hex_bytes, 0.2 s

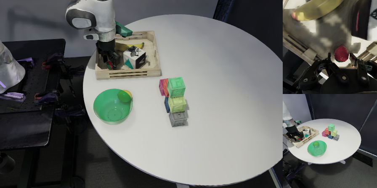R -145 753 733, 0 100 0, 72 0 -69, 62. Camera 783, 1 80 59, 100 -1 0

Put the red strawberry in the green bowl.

8037FF8048008008005B2
